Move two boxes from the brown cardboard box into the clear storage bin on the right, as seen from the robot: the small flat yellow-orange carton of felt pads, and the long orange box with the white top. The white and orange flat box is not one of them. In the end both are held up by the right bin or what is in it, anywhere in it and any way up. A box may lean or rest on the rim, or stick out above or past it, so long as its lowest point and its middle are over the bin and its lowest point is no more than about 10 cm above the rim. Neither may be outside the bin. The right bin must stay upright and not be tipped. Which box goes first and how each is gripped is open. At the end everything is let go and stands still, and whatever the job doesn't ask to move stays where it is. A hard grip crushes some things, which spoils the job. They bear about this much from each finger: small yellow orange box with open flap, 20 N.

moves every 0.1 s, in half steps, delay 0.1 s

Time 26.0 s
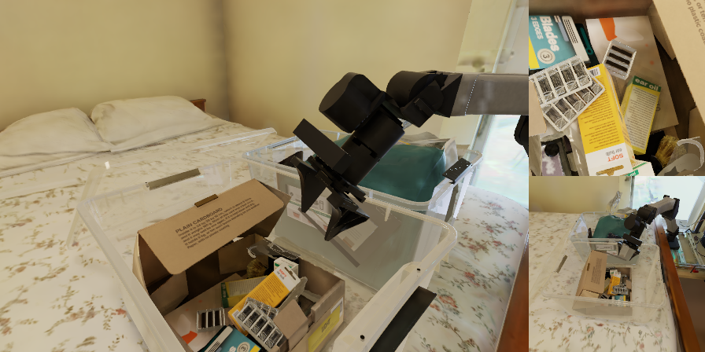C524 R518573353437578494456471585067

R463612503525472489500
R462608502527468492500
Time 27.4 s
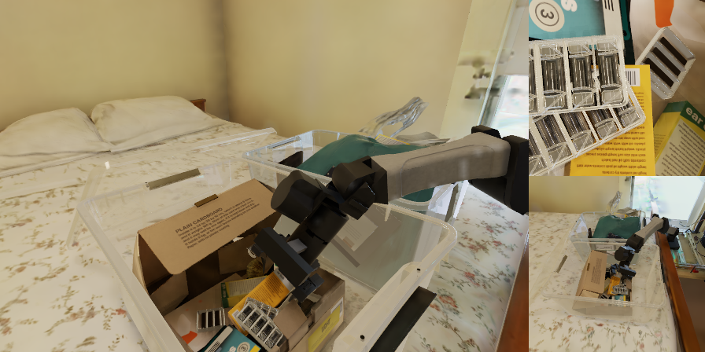C524 R502607353443582493435460564067

R500506500
R501510502
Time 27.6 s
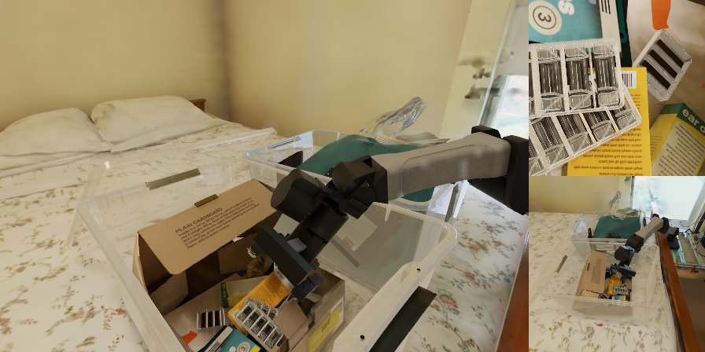C524 R502607353442581493435460564068

R501508502
R503508503
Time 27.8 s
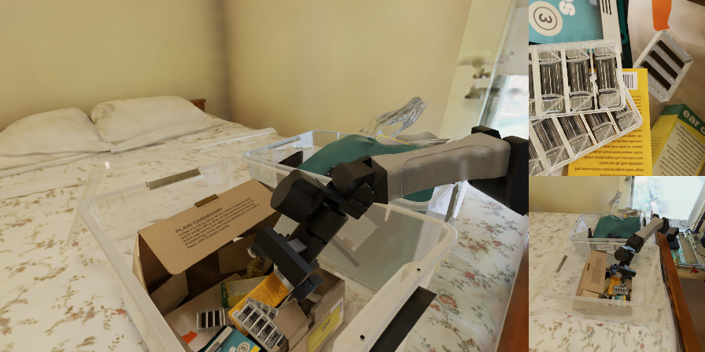C524 R502607353442581493435459564068

R503504503
hold
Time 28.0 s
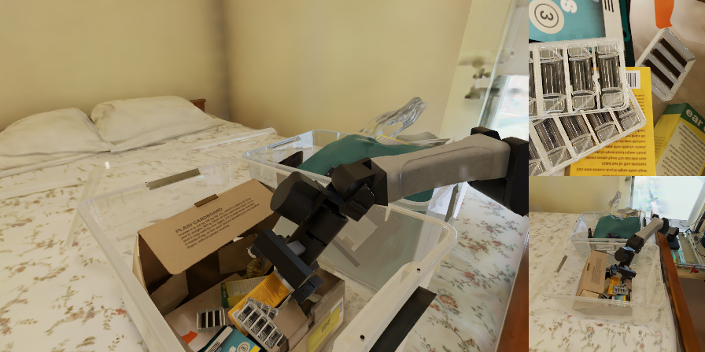C524 R502607353443582494435459564068

hold
hold
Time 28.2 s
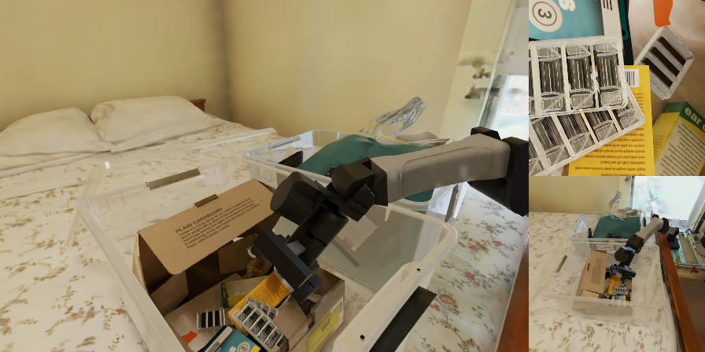C524 R502607353443582494435459564068

hold
R502502499499500498493
R502502499499500498493
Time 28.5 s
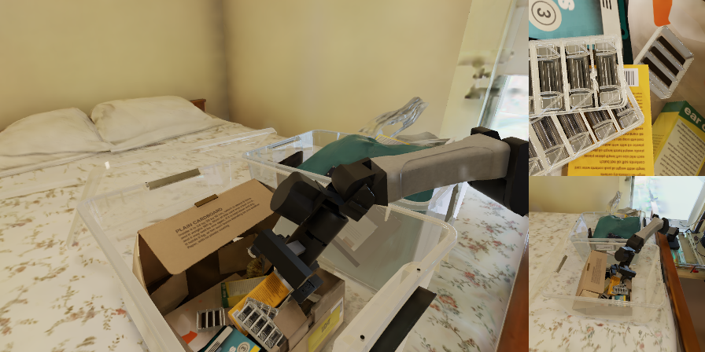C524 R502607353443582494435459564066

R502502499499500498487
R502502499499500498487
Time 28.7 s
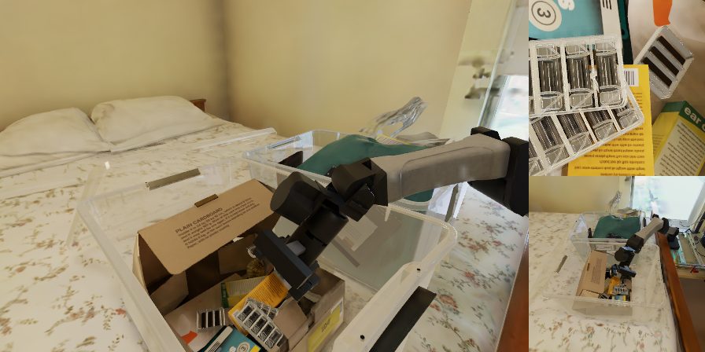C524 R502607353443582494435459564057

R500502500500500500493
R500500500500500500487
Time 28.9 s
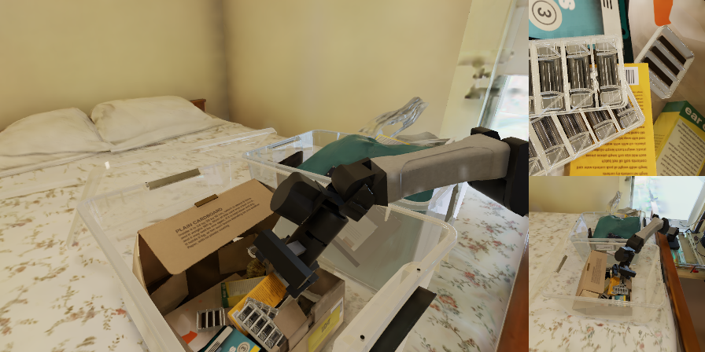C524 R502608353443582494435459564046

R500502500500500500487
R500502500500500500487
